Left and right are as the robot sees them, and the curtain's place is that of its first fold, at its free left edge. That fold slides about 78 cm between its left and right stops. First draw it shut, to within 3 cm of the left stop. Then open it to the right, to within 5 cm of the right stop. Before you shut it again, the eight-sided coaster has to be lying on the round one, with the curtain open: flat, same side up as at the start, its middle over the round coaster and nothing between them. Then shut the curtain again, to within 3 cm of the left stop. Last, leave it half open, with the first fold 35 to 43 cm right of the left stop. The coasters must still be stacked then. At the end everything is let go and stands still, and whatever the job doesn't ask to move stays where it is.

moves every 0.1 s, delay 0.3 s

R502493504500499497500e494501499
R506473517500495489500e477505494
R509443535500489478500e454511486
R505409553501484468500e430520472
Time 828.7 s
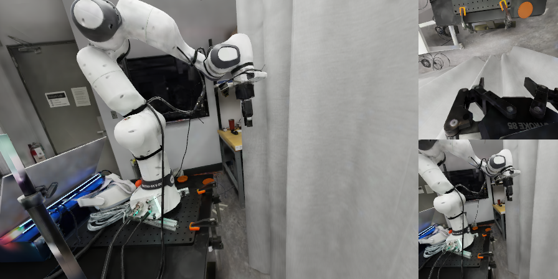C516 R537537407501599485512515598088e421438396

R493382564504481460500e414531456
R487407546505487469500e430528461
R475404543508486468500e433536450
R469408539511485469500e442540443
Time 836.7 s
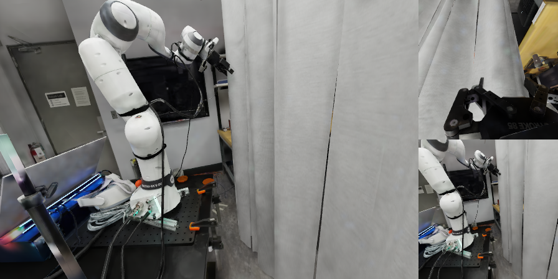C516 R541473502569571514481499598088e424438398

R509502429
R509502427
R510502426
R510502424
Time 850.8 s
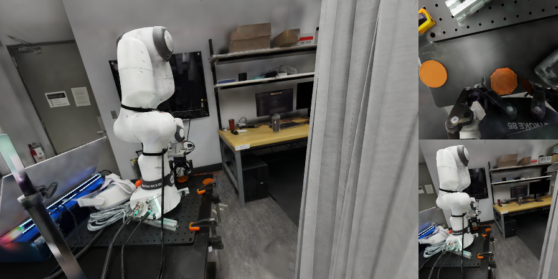C516 R444612453496599484404500526081e444443422

R500505501
R500504501
R501504501
R501504501
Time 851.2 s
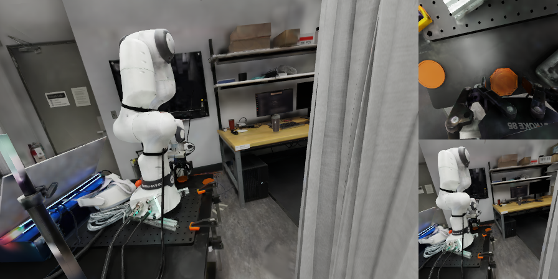C516 R444613453495599484404500526081e445444424

R500503501
R500502500
hold
hold
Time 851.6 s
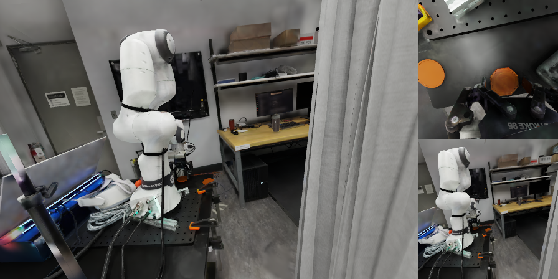C516 R444614453496599484403500526081e445444424

hold
hold
hold
R500500500500499500460
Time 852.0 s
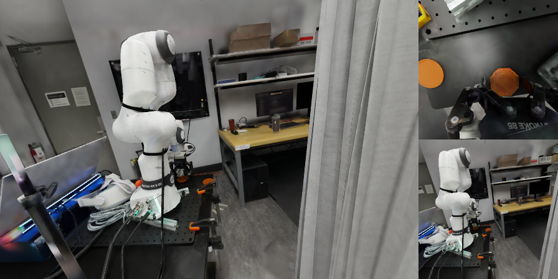C516 R444614453496599484403500525081e445445425

R500500500500499500460
R500500500500499500460
R500500500500500500460
R500500500500500500460
R500500500500500500460
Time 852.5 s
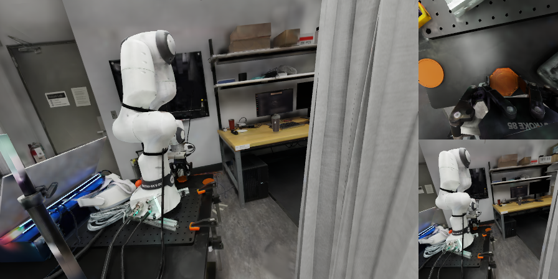C516 R444614453496599484403500525065e445445425

R500500500500500500460
hold
hold
hold
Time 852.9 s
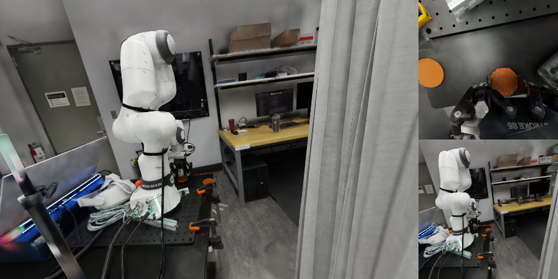C516 R444614453496599484403500525063e445445424

hold
R501497500
R502494500
R505486499500501500490
R509478498500502500490
R519471495500505500490
R528467491500507499490
R539468485500509499490
R545471480500511499490
R546475478500512500490
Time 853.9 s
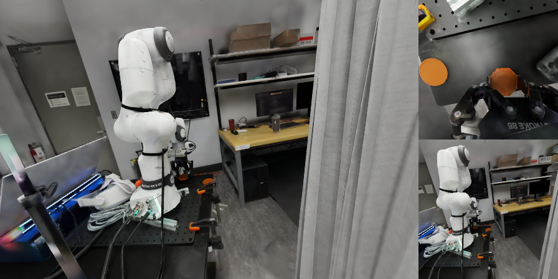C516 R446611455495599485404499529063e445443421

R544479478499512500490
R533483481499509501490
R523487485499506501490
R512490489500503501490
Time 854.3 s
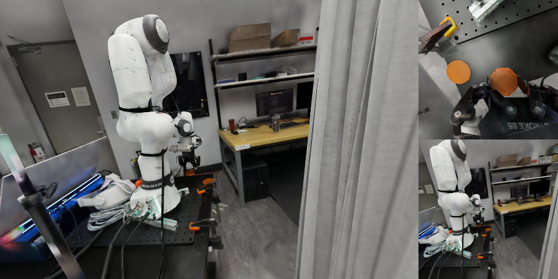C516 R461604452494599486409500542063e444439410

R505492492
R501494492
R500494492
R500494492
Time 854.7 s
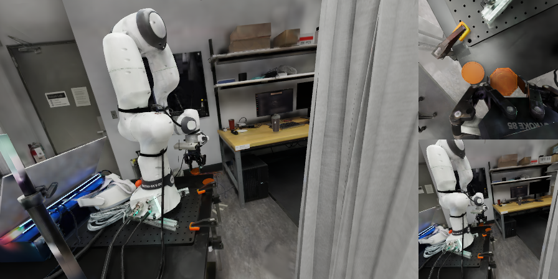C516 R467602450493599487412500548063e444439407

R500494492
R500495493
R500496495
R499498497
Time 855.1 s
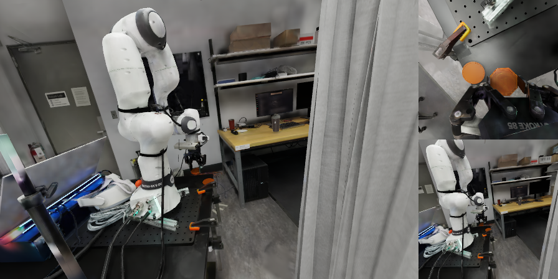C516 R467602449493599487412500548063e444438406

hold
hold
hold
R499501501
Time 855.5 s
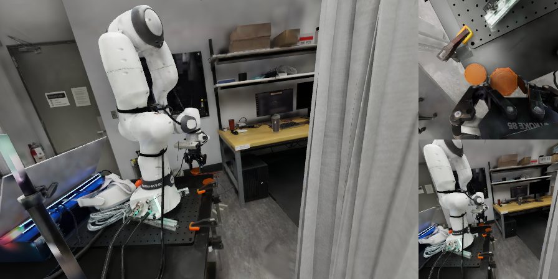C516 R467600448492599487412500548063e442438403

hold
hold
hold
hold
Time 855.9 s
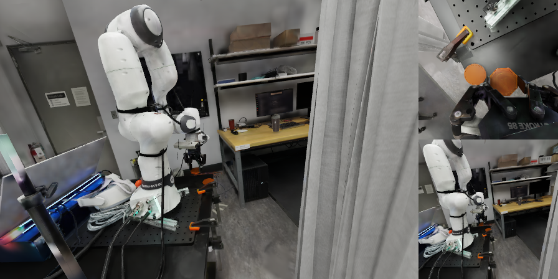C516 R467600448493599487412500547063e442438403

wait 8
R503502499
R507503497
R516506492
R524508487
R533511483
R539514480
R537518482
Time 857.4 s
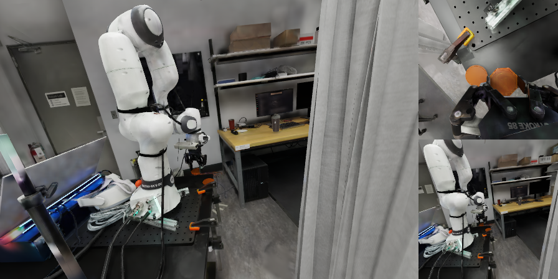C516 R469601446492599486413500549063e444438404

R532521485
R522523492
R515525497
R510523500
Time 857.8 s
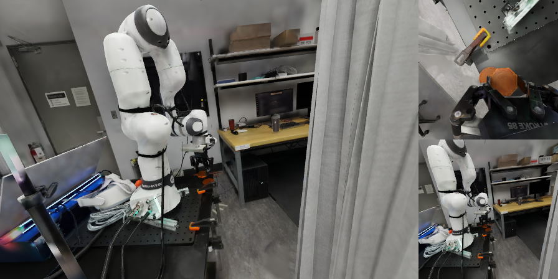C516 R478605439492599486413500549063e450439406

R507520502
R506515503
R505510503
R505506504
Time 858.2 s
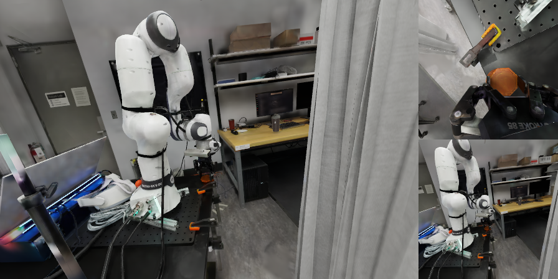C516 R481610438491599486412499548063e457442411

R505503504
R505502504500500498518
R505502503500500498518
R504501503500500498518
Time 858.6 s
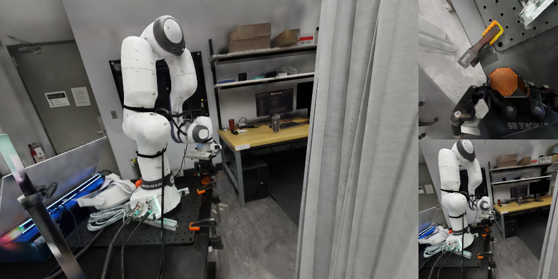C516 R481613438491599486412499548063e460444414

R503501502501500498510
R502501502
hold
hold
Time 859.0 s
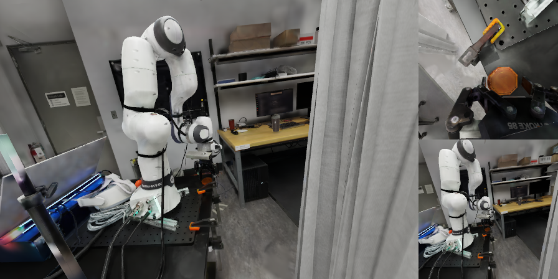C516 R482613438492599486412500548081e460444415

hold
hold
hold
hold
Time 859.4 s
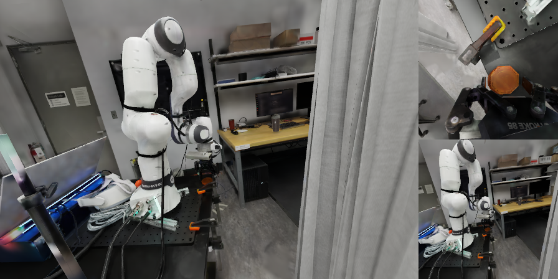C516 R482613439493599486412500548081e460444414

hold
R500496500
R500493500
R501484501
R502474502
R504461504
R505451505
R507447506
R507447506
R505456504
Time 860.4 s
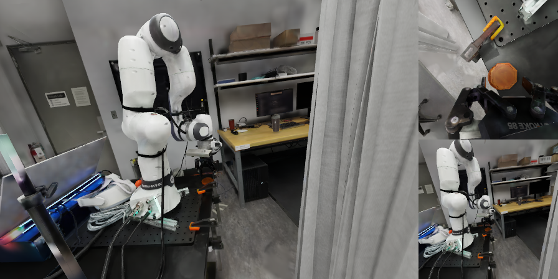C516 R483607440493599486413501549081e455441409

R502466502
R498478500
R496487499500498502500
R495492498499498503500
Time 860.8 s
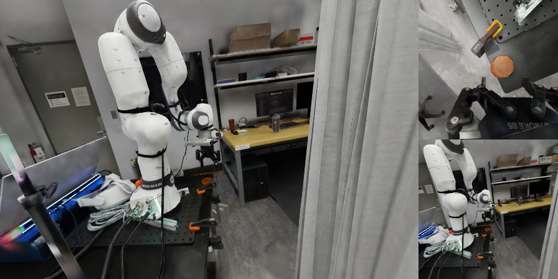C516 R487595443494599487413502549081e445438400

R494494498499498503500
R494495498499498503500
R495494499
R497495499
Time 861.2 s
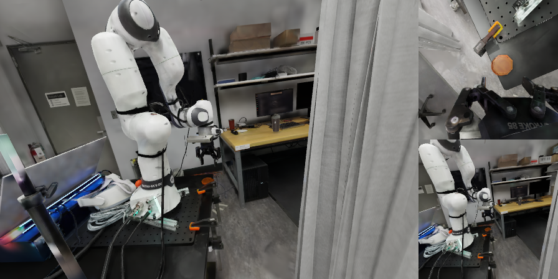C516 R487593443495599487413502549081e442437397

R500495499
R501497499
hold
hold
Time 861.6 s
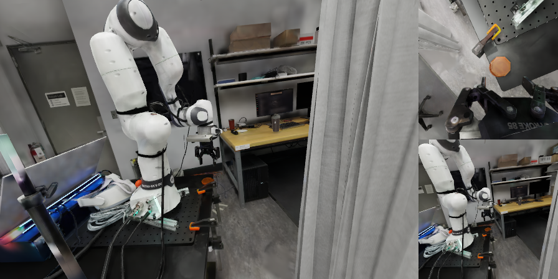C516 R486592443493599486412500547081e441437396

hold
hold
R503497498501502499500
R507492496502503499500
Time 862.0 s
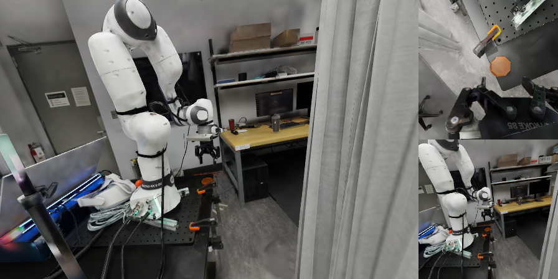C516 R486591442493599486412500547081e440437395

R516479492505507497500
R524467487507509496500
R533453481509512494500
R537444477511515493500
R539438475512516491505
R539437475512516490505
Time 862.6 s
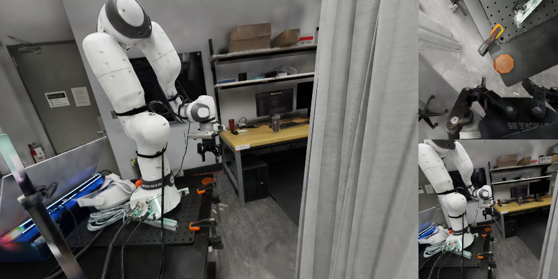C516 R493585440494599491416500554081e434437389

R537438474512516490505
R536439472511515490500
R534442466510514490500
R531444460509513490500
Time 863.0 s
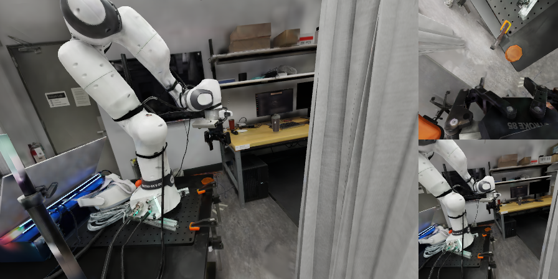C516 R504569434501600501425500566086e421440378

R528447452508511490500
R525449447507510490500
R522451444506509490500
R521452443506509490500
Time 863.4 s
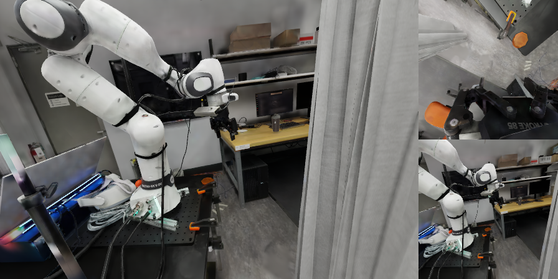C516 R515551425512599511436499577087e405446370

R521452442506508490500
R522452442505508490500
R523453442505508490500
R523453442504509490500
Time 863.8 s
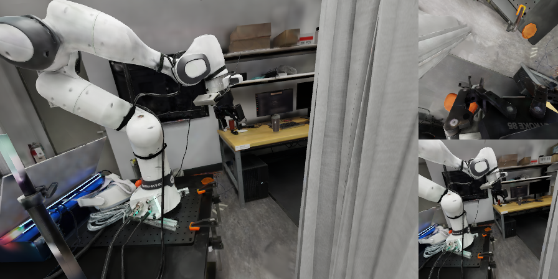C516 R523534407524596517446499584087e392454368

R524454441504509490500
R524455441504509491500
R525455440503509491500
R526456439503509491500
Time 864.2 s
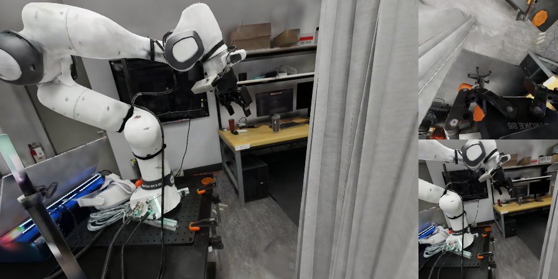C516 R529518390537591520454499589087e385459368

R526456439503509491500
R527457438503509491500
R529457437502509491500
R531458437501510491500
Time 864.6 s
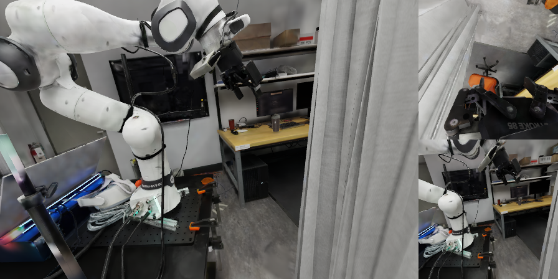C516 R534505376547586521461499592087e383460368

R534458436501510491500
R536458436501510491500
R536462441500509492500
R536466447500509493500
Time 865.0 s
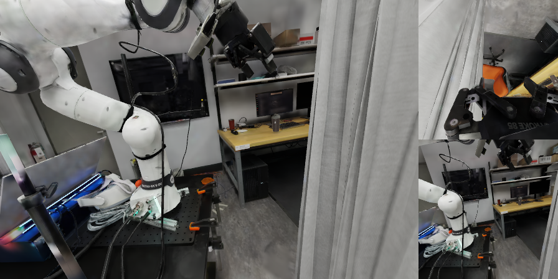C516 R538489359558579520469498595087e384460367

R532475459500507495500
R528483469500505496500
R524493480500503498500
R520499487
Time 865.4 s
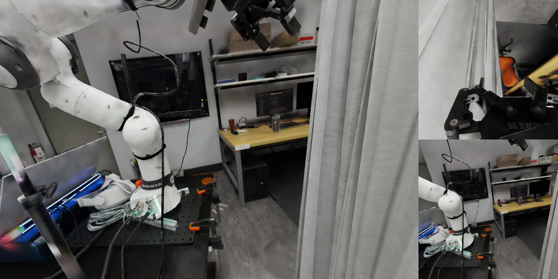C516 R544476343567573516478499598087e388458365

R518503491
R516504493
R516504493
R516504493
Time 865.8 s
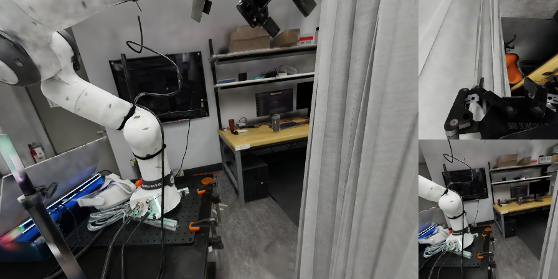C516 R546472339569571514481500598087e390456364

R514504494
R510503496
R505501498
hold
